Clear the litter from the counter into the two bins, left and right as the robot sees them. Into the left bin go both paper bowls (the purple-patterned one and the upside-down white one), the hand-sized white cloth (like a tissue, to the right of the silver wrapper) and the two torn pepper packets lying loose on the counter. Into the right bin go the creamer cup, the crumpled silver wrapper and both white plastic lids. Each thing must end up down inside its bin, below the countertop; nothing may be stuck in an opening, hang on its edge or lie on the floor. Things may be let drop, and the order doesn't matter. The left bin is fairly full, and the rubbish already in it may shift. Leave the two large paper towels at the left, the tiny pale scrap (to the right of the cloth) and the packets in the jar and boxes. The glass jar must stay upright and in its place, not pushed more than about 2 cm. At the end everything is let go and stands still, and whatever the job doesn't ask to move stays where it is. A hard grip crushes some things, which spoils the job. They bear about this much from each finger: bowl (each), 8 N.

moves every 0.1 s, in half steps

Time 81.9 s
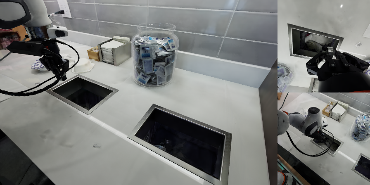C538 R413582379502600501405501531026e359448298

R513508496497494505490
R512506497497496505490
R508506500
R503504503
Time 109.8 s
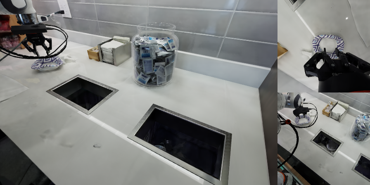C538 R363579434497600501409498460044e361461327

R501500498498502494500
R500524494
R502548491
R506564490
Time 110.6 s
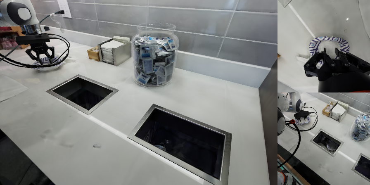C538 R363592434499600499408498460044e362465332

R509522493
R507512494
R507506494
R518502489
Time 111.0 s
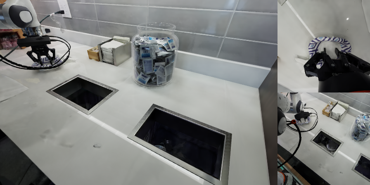C538 R363594434499600499408498460044e363466333

R526502482
R544502473
R558500463
R575498450
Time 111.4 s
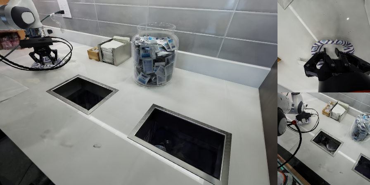C538 R367595432499600499408499462044e364465333

R587494440
R572492445
R573492440
R572492438
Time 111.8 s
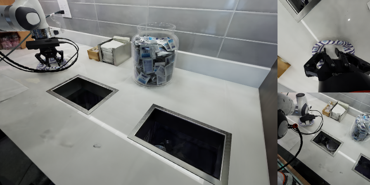C538 R378595427500600499407500462045e367464330

R556492447
R566492453
R576492458
R559492467
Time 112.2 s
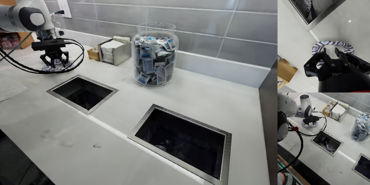C538 R388595423501600499408500462045e369463327

R568494483
R573494500
R556494507503496503500
R561496525503496503500
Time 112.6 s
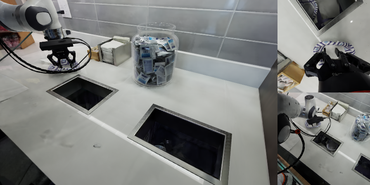C538 R398594423502600500408502462045e372463327

R566502536502496506500
R552504531500496506500
R562504535500496506500
R569506539500498506500
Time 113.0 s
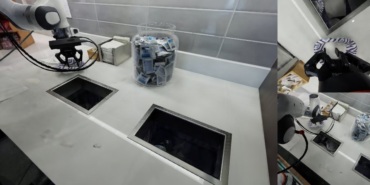C538 R407594428502600501408502461045e375467330

R556504530499498504500
R567504525497496505500
R578504518497496505500
R563502511500496506500
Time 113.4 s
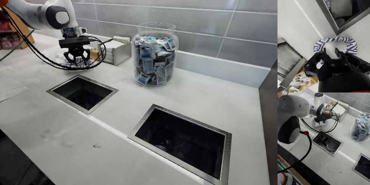C538 R416594431502600500408502462045e379471333

R573502494499496504500
R577502478499496504500
R573500471497496505500
R576498458499496504500
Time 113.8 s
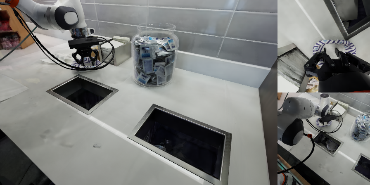C538 R428594429503600500408502462045e383474333

R573498450499496504500
R565498449499496504500
R565498444499496504500
R563498443499496504500
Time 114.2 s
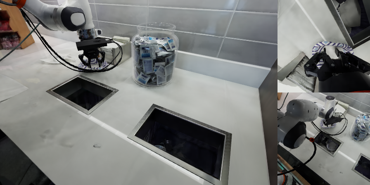C538 R439594423503600499408503462045e386474330

R559498444499496504500
R540498456500496506500
R530496460500496506500
R524496466502496506500
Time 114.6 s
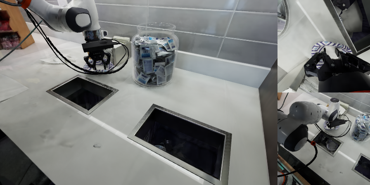C538 R447594417504600498408503462045e389474328

R522496467502496506500
R520496467501496504500
R519496470501496504500
R513496473501496504500
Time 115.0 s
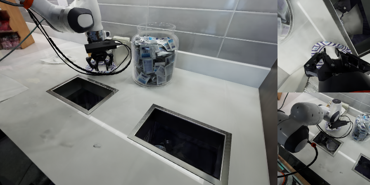C538 R450595415504600498408503462045e390474327

R511496474501496504500
R513496473501496504500
R513496473502496506500
R511496474502496506500
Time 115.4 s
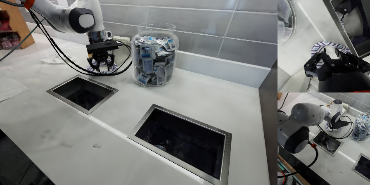C538 R453595413504600498408503461045e390474327

R507496479502496506500
R501496483
R496496487
R495496489
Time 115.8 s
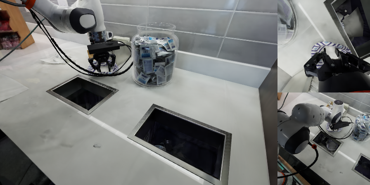C538 R454595412504600498408503461045e391474326

R495496489
R495496489
R495496489
R495496489
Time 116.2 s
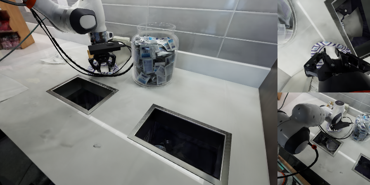C538 R454595411502600499408501460045e391474326

R495496491
R496496493
R497496497
R498496499
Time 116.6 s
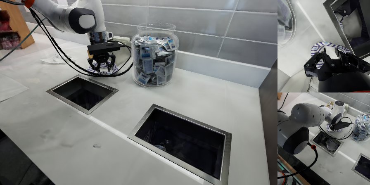C538 R453594410501600499408501460045e390473326

hold
hold
hold
hold
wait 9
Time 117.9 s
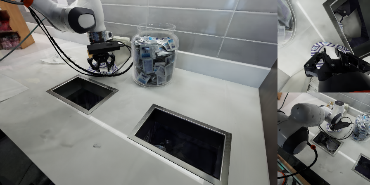C538 R453594410501600499408501460045e390472326

R486500502500502500463
R471496502500502500463
R462496475500502500468
R457494450499502498478
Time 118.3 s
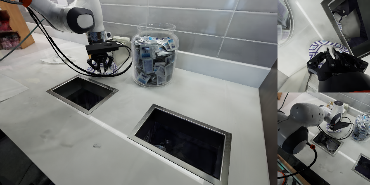C538 R451594409501600498409500459015e389471325

R460494422501502498488
R465494404
R475494418
R476494413
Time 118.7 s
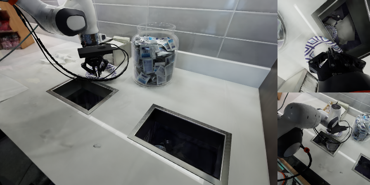C538 R447594399501600498408500461008e386465319

R473494410
R475498424
R476496422
R476496415
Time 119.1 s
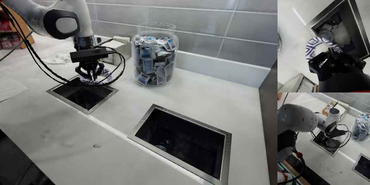C538 R444594388501600497408499461008e382460314

R481496433
R481492424
R480490420
R484490436503496497500
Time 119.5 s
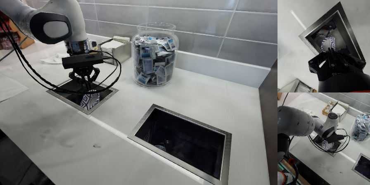C538 R441595377500600497408499461008e379457309

R490470457503496497500
R497448480503496497500
R501406496505496496500
R501372498
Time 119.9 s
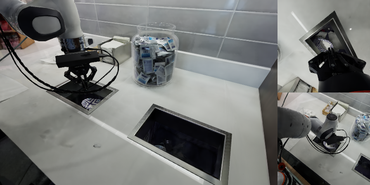C538 R440588373501600498408500461008e374453305

R499392496
R499424498
R499462498
R498490501
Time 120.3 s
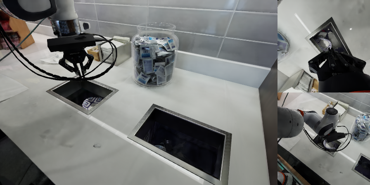C538 R440577373502600499408501461008e368450300

hold
hold
hold
hold
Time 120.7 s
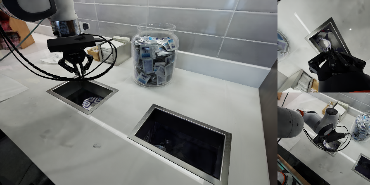C538 R440577372501600499408501460008e368450300

hold
hold
hold
hold
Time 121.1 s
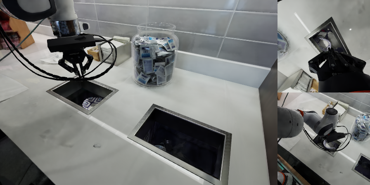C538 R440577372501600499408501460008e368450300

hold
hold
hold
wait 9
R499452496499500498540
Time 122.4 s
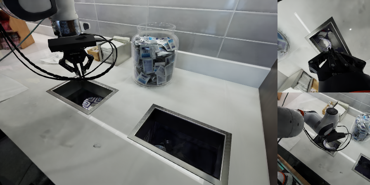C538 R440577373501600499408501460010e367450300

R496404493499500498540
R480368472499500498540
R463346450501500498540
R441358417501500498540
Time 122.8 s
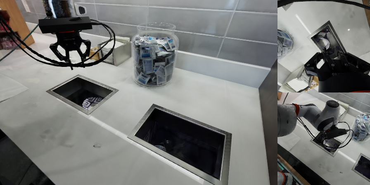C538 R438561371500600498408499460045e360447294

R427376394501500498540
R437424410501502498538
R456462433503502495529
R474492459503500497519
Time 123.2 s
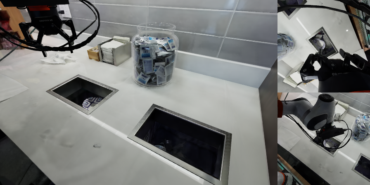C538 R431547361501600498408500460083e347445284

R487506475501500498510
R493510483
R499508488
R500502492
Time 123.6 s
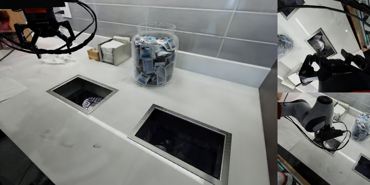C538 R430549359500600497408499460088e345445283

R501498496
hold
R499496502
R499498502
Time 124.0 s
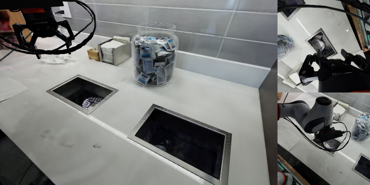C538 R430548358502600499408501460088e344445282

hold
hold
hold
hold
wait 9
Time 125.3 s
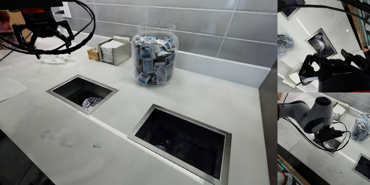C538 R430548358502600499408501460088e344445282

hold
hold
hold
hold
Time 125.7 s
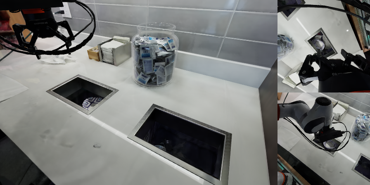C538 R430549358502600499408501460088e344445282

hold
hold
hold
hold
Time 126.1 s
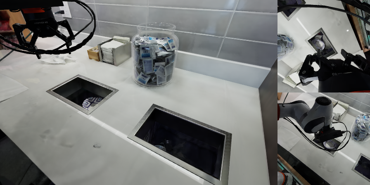C538 R430548358502600499408502460088e344445282

hold
hold
hold
hold
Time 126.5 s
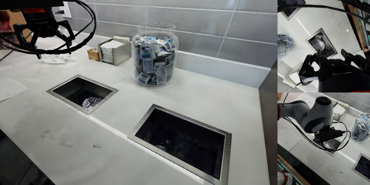C538 R430548358502600499408501460088e344445282

done
